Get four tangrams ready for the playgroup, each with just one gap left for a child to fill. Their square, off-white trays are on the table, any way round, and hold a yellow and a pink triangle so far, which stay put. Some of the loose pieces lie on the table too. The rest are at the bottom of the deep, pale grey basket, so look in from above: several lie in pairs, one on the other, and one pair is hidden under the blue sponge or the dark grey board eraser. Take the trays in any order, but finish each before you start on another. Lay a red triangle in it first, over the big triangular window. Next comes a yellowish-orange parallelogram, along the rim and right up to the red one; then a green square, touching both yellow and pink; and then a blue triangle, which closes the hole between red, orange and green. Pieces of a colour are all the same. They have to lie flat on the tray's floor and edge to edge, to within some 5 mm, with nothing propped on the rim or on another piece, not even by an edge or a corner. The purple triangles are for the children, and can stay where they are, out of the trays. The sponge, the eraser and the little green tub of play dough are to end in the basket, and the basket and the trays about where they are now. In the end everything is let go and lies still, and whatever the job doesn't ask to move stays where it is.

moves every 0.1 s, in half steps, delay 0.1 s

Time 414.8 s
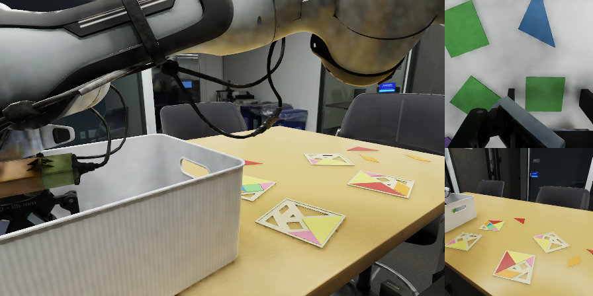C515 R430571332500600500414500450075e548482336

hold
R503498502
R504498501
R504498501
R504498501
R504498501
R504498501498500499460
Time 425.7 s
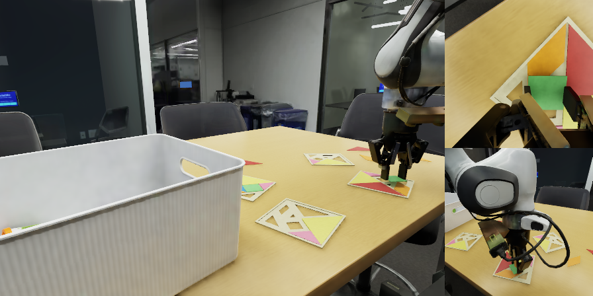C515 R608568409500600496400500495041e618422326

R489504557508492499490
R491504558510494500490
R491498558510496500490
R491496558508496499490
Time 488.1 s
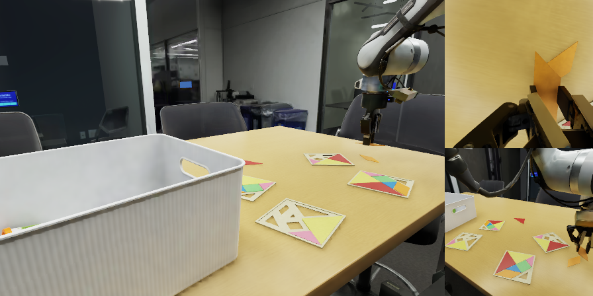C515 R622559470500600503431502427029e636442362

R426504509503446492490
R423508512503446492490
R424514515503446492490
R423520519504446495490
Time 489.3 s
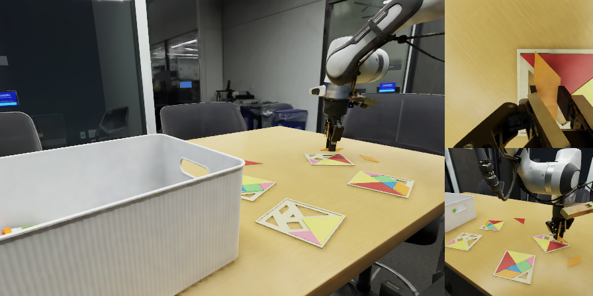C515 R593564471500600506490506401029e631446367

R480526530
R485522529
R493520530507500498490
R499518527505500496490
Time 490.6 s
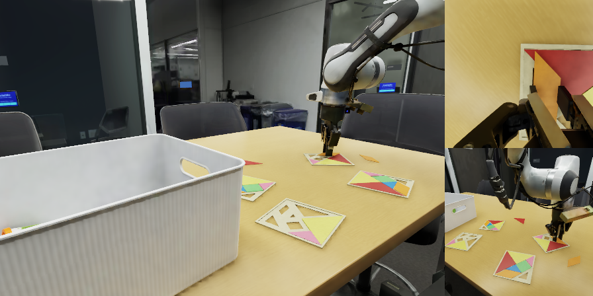C515 R591569472500600506492506400029e630449370

R498506513
R497504508
R498504503
hold
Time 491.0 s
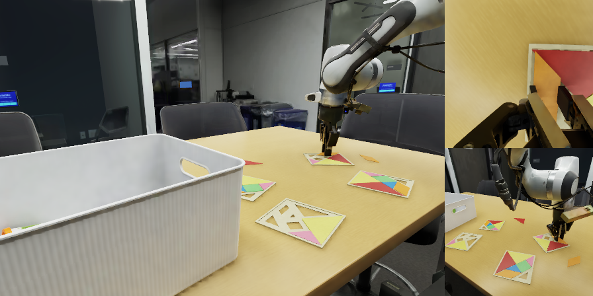C515 R591569475501600508493508401029e630450371

hold
hold
hold
hold
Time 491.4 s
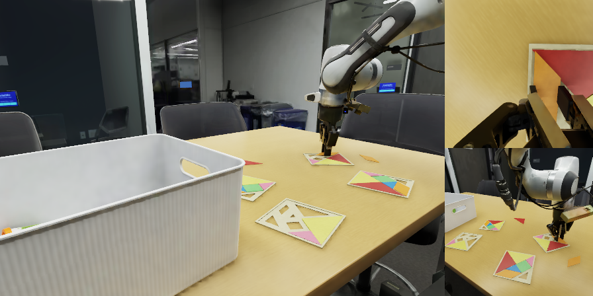C515 R590569475501600508492508401029e630450371

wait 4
R494504501
R490504503
R490504503
R490504503
R490504503
R492504501
R493504500
R496504499
R497504498
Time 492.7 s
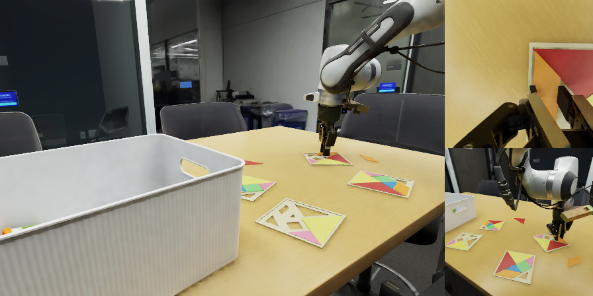C515 R590569475501600508492508401029e629451371

R497504498
R498504496
R500504497
R500504497
R500504497
R500504497
R500504497
R500504497
R496502499
R492500501
R492500501
R493500500
hold
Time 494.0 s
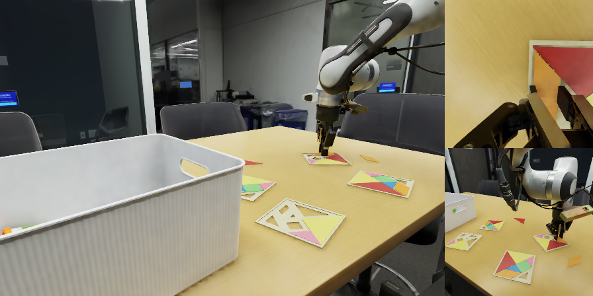C515 R588570476501600508492508401029e629451372

R502494497
R504494498
R504494498
R504494498
R504494498
R504494498
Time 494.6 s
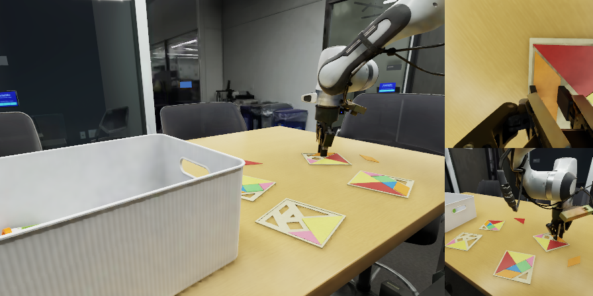C515 R588570476501600508492508401029e629452372

R504494498
R504494498
R502494497
R501494498
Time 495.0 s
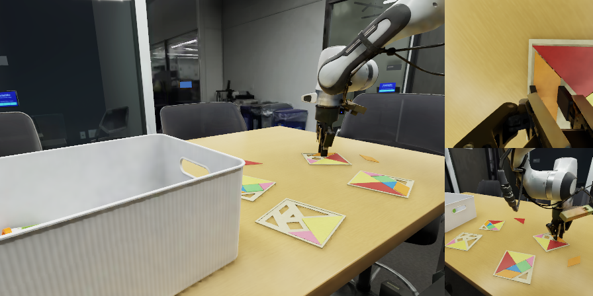C515 R588570476501600508492508401029e629452372

R501494498
R506496499
R510498500
R510498500
R510498500
R508498499
R506498499
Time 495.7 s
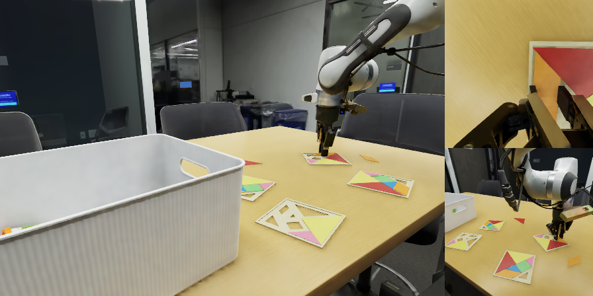C515 R588570476501600508492508401029e629452372

R506498499
R504498498
hold
hold
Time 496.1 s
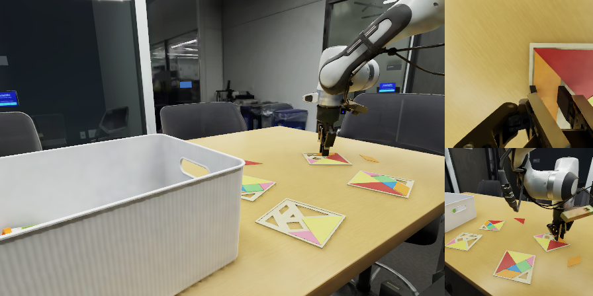C515 R589570476501600507491508401029e629452372

hold
R497498498
R497498498
R497498498
R497498498
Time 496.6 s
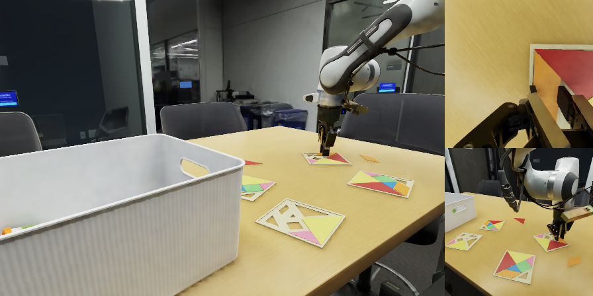C515 R590570476501600507492507401029e629452372

hold
hold
R497498498502498501514
R498498496502500501514
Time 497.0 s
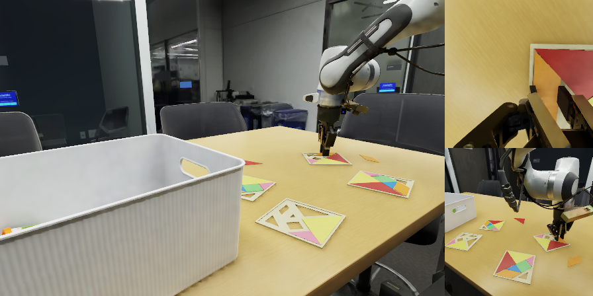C515 R590570476501600507492507401029e629452372

R500498497502500501514
R498498499502500501508
R500498500502500501480
R500500500502500501479
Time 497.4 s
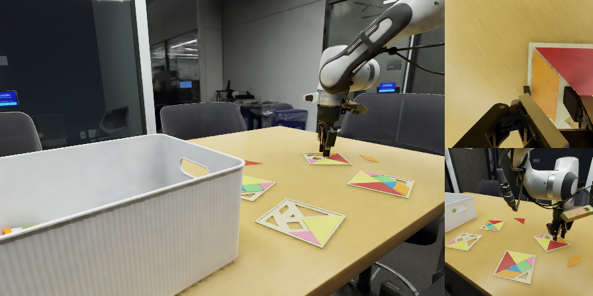C515 R589570476501600508492508401042e629451372

R502500501500500500482
R502502501500500500491
R502486501500500500510
R500472500500500500510
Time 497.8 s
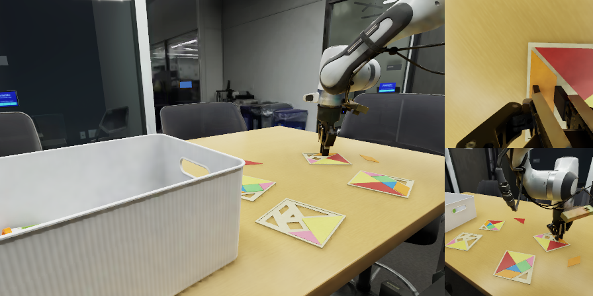C515 R589570476501600508492508401022e629451372

R500444500490500500540
R502420497480500500540
R501434498483500500540
R501454506487500500533
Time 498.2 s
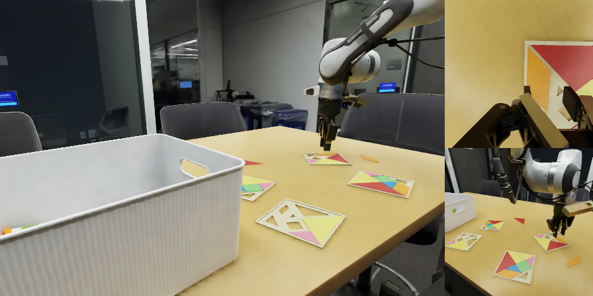C515 R589563475500600504492504400046e629449370

R501482506493498500525
R501500506493498500516
R501504506494500501508
R500504507
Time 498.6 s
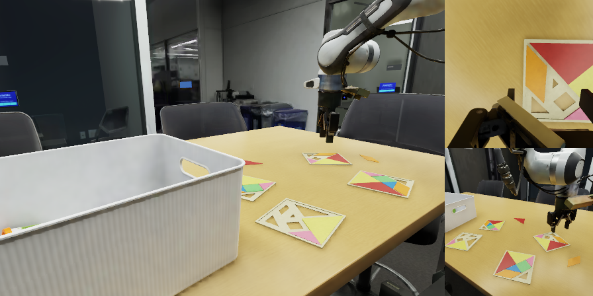C515 R589558475500600502492502400075e629448369

R498504509
R497506510
R496506509
R495506506
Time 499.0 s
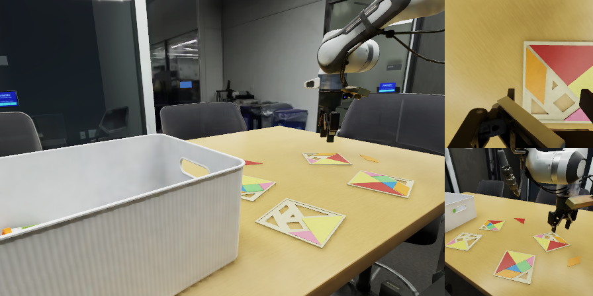C515 R590558475500600500492500400075e629449370

R496502502
hold
hold
hold
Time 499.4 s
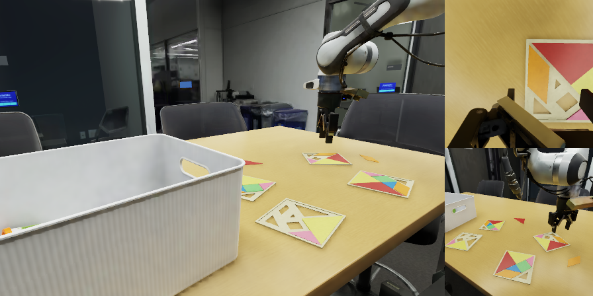C515 R589559476499600499492499400075e629450371

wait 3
R486486479501494498494
R467472460501488498495
R453462439500484497500
R448454423501484496500
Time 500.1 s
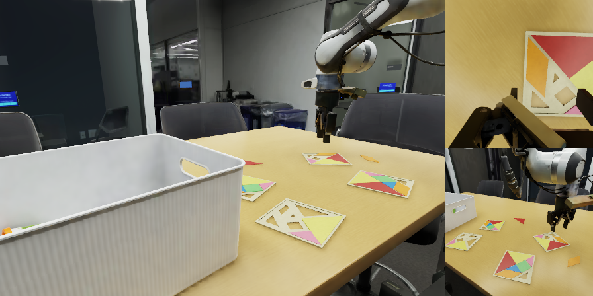C515 R586558475498600500495500400070e629449370

R450452414501486496500
R468464426501490496500
R472466424501490496500
R471470423501490496500
